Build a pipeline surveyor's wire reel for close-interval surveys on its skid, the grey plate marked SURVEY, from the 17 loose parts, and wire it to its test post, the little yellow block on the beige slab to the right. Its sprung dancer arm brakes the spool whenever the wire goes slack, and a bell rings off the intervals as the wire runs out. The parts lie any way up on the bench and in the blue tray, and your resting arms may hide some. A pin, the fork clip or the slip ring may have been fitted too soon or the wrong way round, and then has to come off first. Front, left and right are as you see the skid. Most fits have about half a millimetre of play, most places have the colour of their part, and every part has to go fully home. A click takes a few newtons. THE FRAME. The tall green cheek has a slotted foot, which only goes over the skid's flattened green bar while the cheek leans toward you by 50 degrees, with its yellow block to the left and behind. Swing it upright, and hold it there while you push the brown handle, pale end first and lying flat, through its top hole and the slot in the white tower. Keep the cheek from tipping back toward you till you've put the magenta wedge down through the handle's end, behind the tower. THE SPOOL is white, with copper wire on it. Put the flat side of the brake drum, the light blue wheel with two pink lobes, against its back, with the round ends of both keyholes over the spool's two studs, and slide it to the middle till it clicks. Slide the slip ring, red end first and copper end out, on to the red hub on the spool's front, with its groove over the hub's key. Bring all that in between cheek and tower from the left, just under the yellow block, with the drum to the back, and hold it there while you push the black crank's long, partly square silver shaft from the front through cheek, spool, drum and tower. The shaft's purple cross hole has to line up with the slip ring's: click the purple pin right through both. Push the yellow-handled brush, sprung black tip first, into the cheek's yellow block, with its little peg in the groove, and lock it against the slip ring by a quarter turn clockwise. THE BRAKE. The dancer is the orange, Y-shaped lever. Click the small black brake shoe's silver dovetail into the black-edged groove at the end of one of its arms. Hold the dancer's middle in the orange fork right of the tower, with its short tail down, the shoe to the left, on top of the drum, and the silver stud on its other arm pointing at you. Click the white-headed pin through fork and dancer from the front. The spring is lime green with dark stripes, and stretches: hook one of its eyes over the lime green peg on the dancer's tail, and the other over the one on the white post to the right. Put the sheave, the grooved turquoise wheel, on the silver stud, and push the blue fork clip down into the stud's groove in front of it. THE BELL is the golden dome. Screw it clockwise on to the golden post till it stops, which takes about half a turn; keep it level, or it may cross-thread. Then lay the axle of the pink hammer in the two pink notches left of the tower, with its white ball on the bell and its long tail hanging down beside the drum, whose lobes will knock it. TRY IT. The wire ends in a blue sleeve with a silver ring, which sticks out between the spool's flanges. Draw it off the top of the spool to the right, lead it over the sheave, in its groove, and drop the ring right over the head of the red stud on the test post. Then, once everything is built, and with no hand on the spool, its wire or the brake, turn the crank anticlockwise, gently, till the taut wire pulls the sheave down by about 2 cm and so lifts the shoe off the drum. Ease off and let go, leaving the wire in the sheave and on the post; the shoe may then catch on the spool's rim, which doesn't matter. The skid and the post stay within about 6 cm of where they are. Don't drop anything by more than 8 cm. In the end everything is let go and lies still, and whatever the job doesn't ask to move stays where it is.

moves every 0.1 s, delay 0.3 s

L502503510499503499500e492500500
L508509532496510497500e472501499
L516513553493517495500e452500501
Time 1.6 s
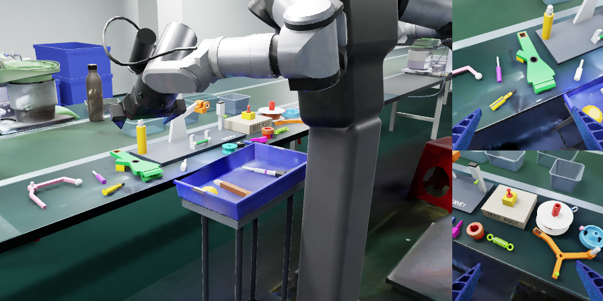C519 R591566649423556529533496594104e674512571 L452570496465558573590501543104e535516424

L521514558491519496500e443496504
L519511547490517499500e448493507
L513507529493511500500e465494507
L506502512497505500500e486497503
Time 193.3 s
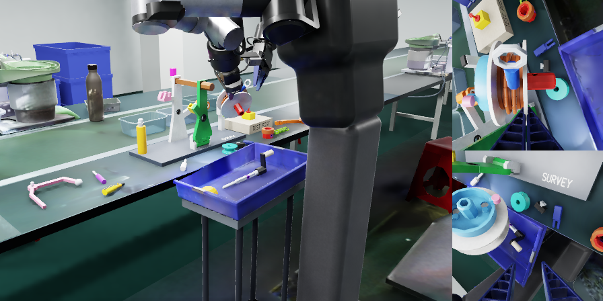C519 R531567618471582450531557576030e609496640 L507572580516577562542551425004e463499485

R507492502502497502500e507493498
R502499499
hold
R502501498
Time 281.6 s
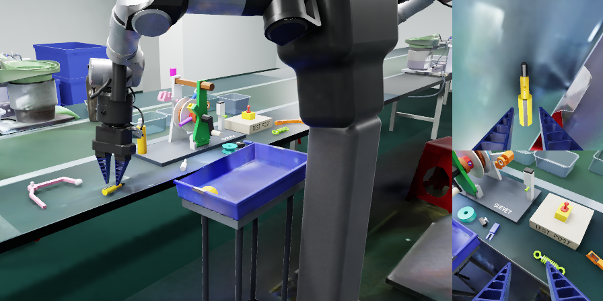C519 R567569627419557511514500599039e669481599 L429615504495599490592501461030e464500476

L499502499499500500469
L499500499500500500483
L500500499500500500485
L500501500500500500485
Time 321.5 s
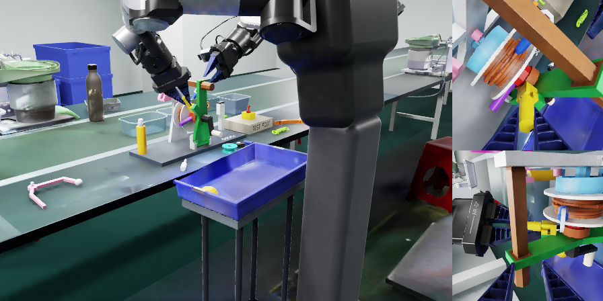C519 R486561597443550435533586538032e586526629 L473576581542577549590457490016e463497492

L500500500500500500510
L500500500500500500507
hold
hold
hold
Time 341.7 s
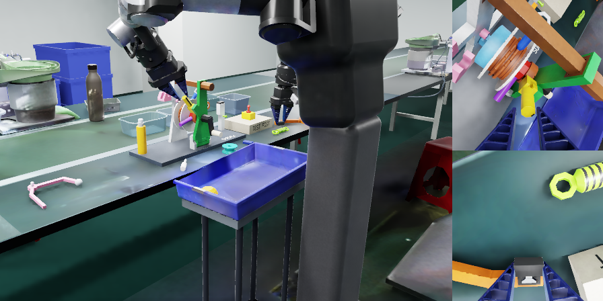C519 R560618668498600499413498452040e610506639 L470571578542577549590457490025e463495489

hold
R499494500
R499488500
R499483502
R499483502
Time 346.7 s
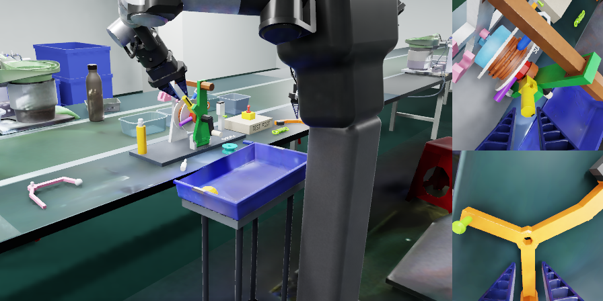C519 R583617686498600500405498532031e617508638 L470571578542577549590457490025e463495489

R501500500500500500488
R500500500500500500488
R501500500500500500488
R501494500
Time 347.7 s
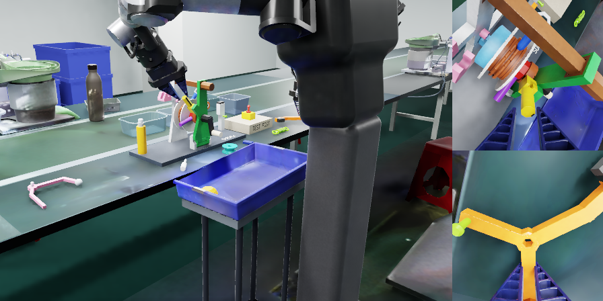C519 R584614685498600500405498532014e619506638 L470571578542577549590457490025e463495489

R499498501
R499498501
R499499501
R499499501
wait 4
R499500498500509500490
R498500496500517500490
R497501494500518500490
R498501494500518500490
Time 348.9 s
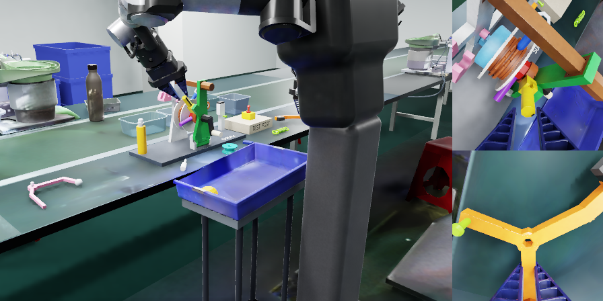C519 R583613686498600501407497538014e619505638 L470571578542577549590457490025e463495489

R497501494500517500490
R498501494500518499490
R497502493500518499490
R496502493499517500490
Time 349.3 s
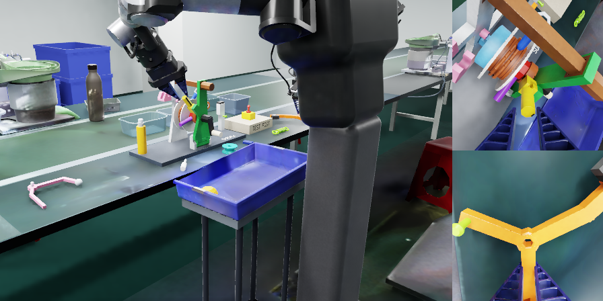C519 R582613684497600502422497562014e618504638 L470571578542577549590457490025e463495489

R497502493499518500490
R497502494500519500490
R497502493500518500490
R497502493499517500490
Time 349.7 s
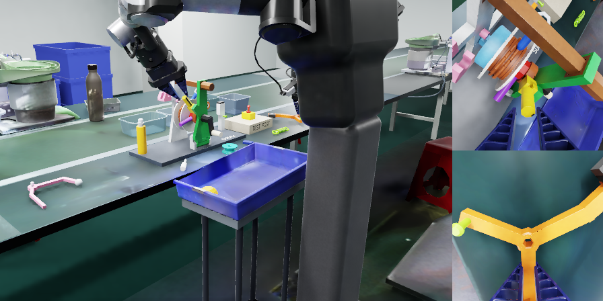C519 R581613682498600502440498580014e617504639 L470571578542577549590457490025e463495489

R497502493499517499490
R497501494500518499490
R498501496500510500490
R499501496500509500490
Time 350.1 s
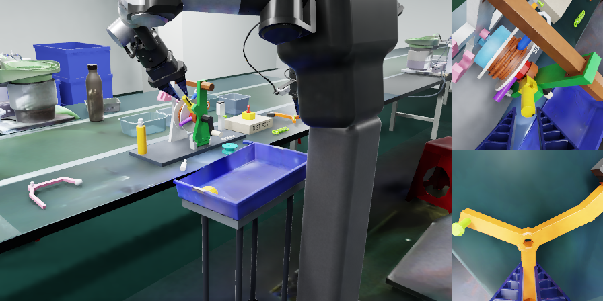C519 R580614679499600502464498593014e616504639 L470571578542577549590457490025e463495489

R498502495500513500490
R498502495499511500490
R498503495499508500490
R499503497500508499490
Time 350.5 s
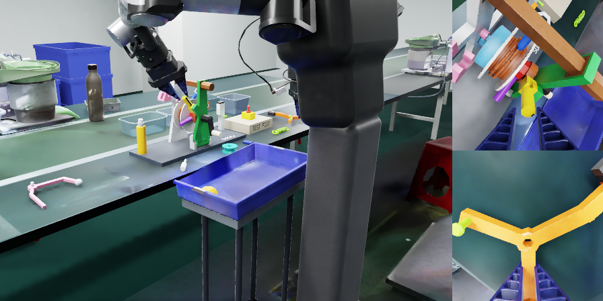C519 R579614678500600503486497599014e615505639 L470571578542577549590457490025e463495489

R499503497500507499490
R499502498500505500490
R500503499
R500504499
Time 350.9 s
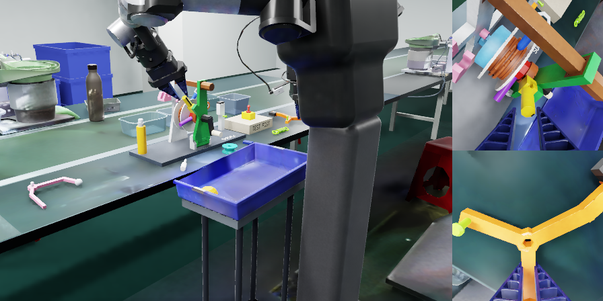C519 R578614677500600502497498600014e614505639 L470571578542577549590457490025e463495489

R501505498
R502506498
R501506499
R501505499499501500490
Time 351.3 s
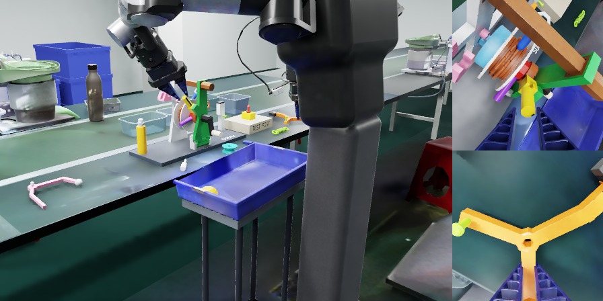C519 R578615677500600502500498600014e613506639 L470571578542577549590457490025e463495489

R501505499
R501505499
R500503498
R500502498
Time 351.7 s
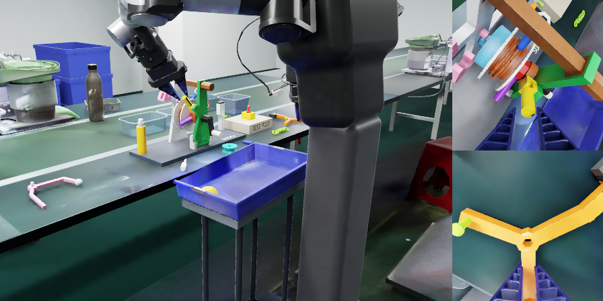C519 R578617677500600502502498600014e613507639 L470571578542577549590457490025e463495489

R500502499
hold
hold
hold
hold
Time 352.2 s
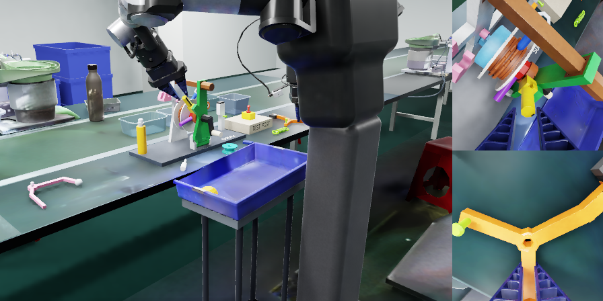C519 R579617677500600502502498600014e613507639 L470571578542577549590457490025e463495489

hold
hold
hold
R500500499500500500517
R500500499500500500517
R500500500500500500514
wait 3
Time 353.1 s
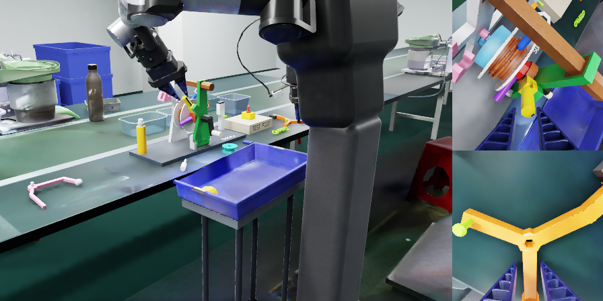C519 R578618676500600502501498600029e613507639 L470571578542577549590457490025e463495489

hold
R500494500
R500488500
R500484501
R499485501
R499486501
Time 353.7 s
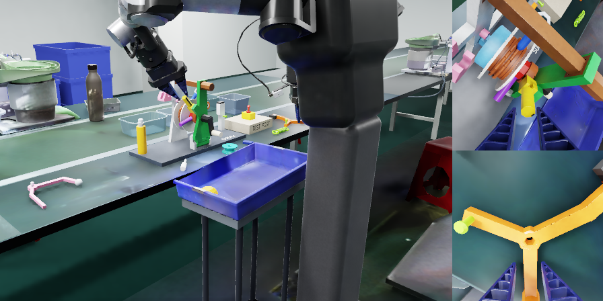C519 R579616676500600501501499600029e613506639 L470571578542577549590457490025e463495489

R498485501
R498484500
R498485500
R499492500
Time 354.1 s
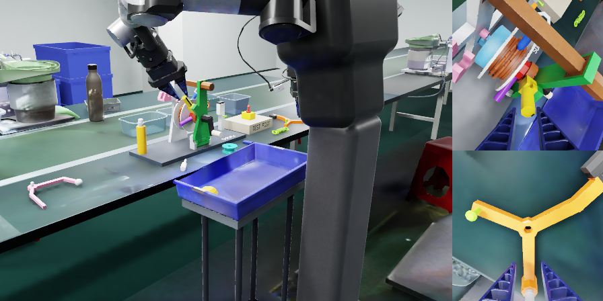C519 R579610676500600502501498600029e615502639 L470571578542577549590457490025e463495489

R499497500
hold
hold
hold
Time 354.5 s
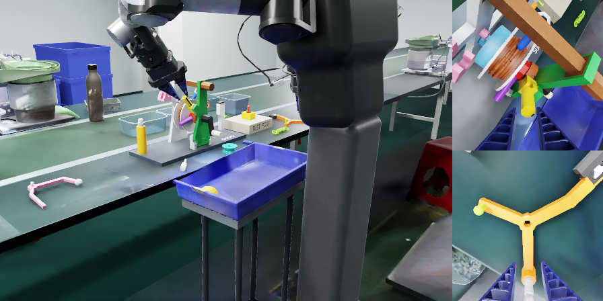C519 R579607676500600502501498600029e617500639 L470571578542577549590457490025e463495489

R507495502499505500500e502497500
R524484504496517499500e509490499
R543471507493531498500e517483497
R548460507492538500500e523479495
R542456505492539503500e524477493
R530460503493533505500e520481493
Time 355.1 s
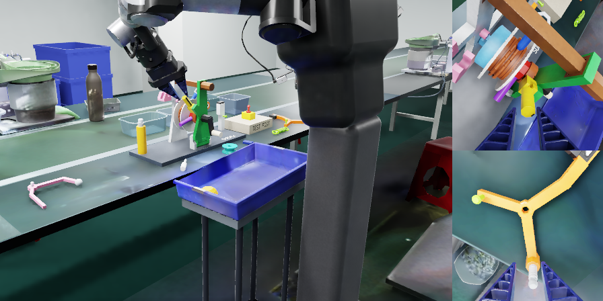C519 R587600676501600494525505597029e620496638 L470571578542577549590457490025e463495489

R518473502496520503500e512488495
R507489502498507501500e504496498
R501498500
hold
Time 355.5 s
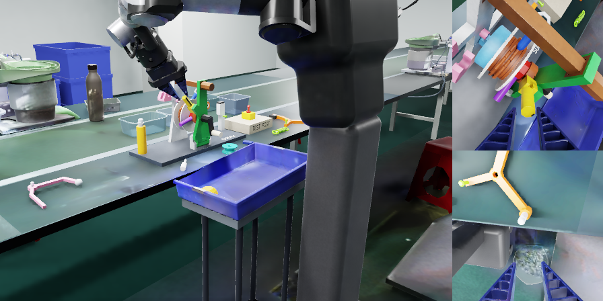C519 R600586677492599486563516576029e628489636 L470571578542577549590457490025e463495489

hold
hold
hold
R498501499500502501500e500500500
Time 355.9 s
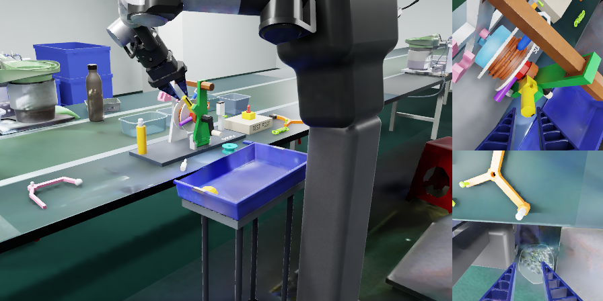C519 R601584677491599486566517574029e629489636 L470571578542577549590457490025e463495489

R495504496498506502500e501501500
R492507491496511502500e500502500
R488510487495517503500e501502500
R484512484493522504500e502503500
R483513484491527504500e502504500
R482514484489531504500e501504500
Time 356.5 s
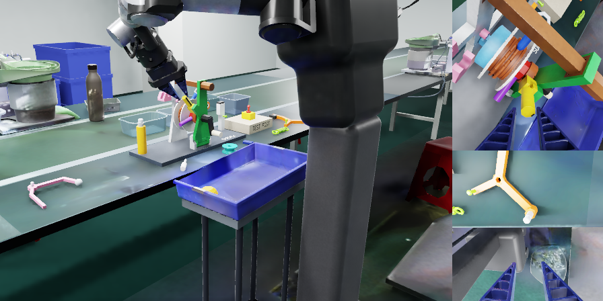C519 R597586675485597483574522564029e629489636 L470571578542577549590457490025e463495489

R482515485488534504500e501504500
R484515488487537502500e502505500
R485514492485540501500e502505500
R488514496484541501500e502506500
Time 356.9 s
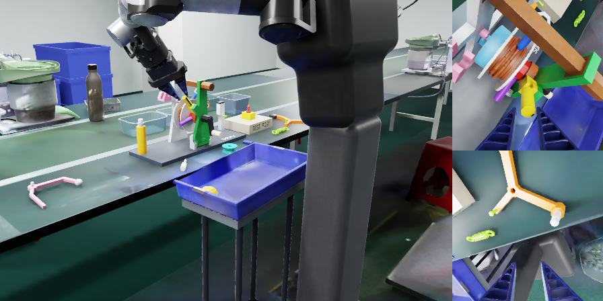C519 R588591668470593480591535523029e629491636 L470571578542577549590457490025e463495489

R494515501484542500500e502505499
R499516505484542499500e502505499
R504517508484542498500e502505499
R508517510484540497500e502505499
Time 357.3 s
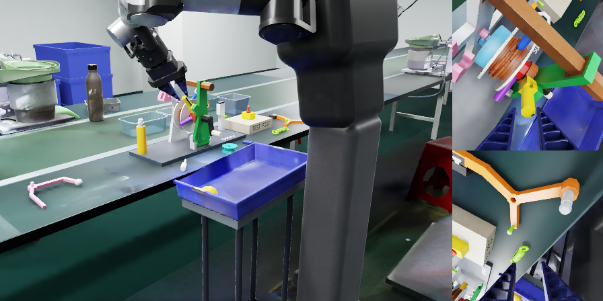C519 R581596667453587484580535451029e630493636 L470571578542577549590457490025e463495489

R512517510485537497500e502504499
R514516511488533498500e502503499
R516514510490529498500e502502499
R515512507491523497500e501502499
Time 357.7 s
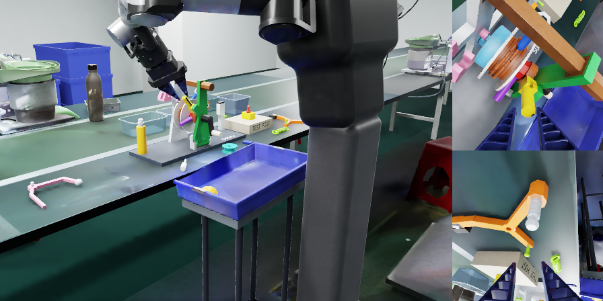C519 R582602671448585493543519411029e631494635 L470571578542577549590457490025e463495489

R513509505493517498500e501502500
R508506503497510499500e500502500
R505504501499504499500e500501500
hold
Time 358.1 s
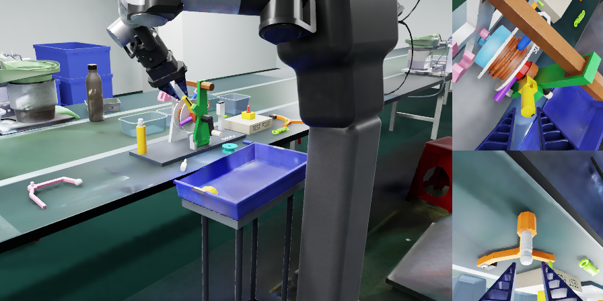C519 R588606675449586501505504400029e632495635 L470571578542577549590457490025e463495489

hold
hold
hold
hold
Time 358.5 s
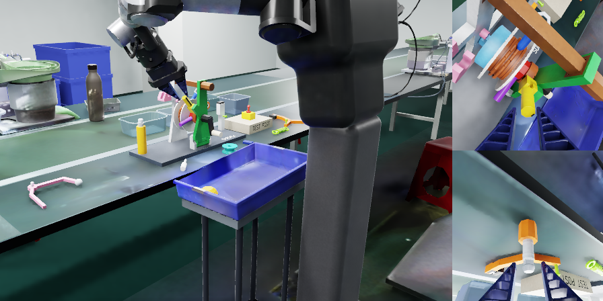C519 R589608676450587503498502400029e632496635 L470571578542577549590457490025e463495489

hold
R497505500
R494510500
R493512501
R493512502500500501500
R493512502e501516498
R493512501e502515498
R492510503
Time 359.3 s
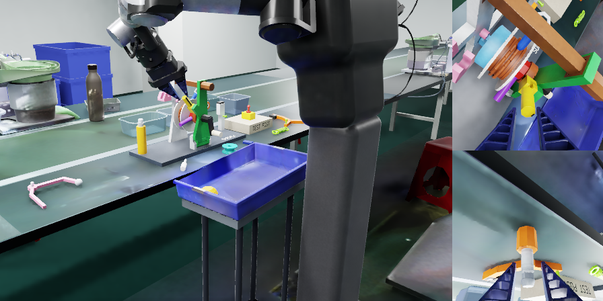C519 R587612676450586502498502400029e630500636 L470571578542577549590457490025e463495489

R493510501
R496506502
R498502502501500500471
R499500501501500500471
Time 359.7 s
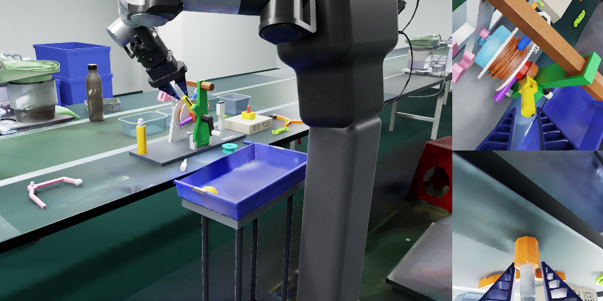C519 R584617676449586502498501400029e629505635 L470571578542577549590457490025e463495489

R499500500500499500484
R500499500500499500488
R500499501500500500488
R500500501500500500488
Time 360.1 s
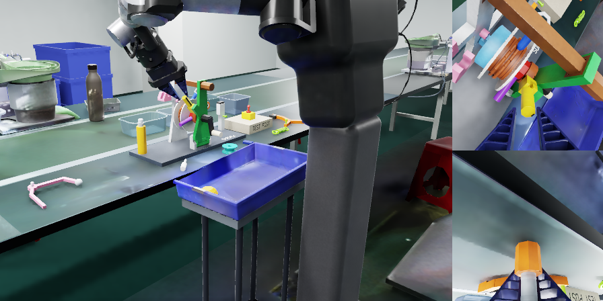C519 R584618676449586502498502400014e629506635 L470571578542577549590457490025e463495489

R500494501
R499488500
R500484501
R499486500
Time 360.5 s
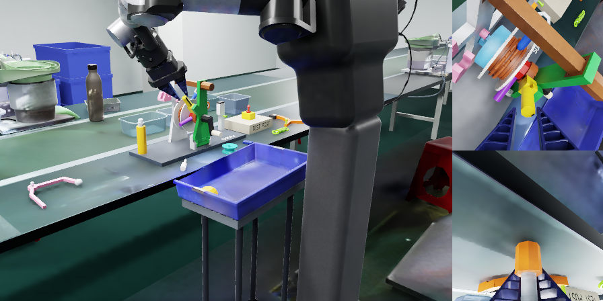C519 R584617676450586502499502400014e629505635 L470571578542577549590457490025e463495489

R500487500
R499486500e509489497
R500485500e510489497
R498486501
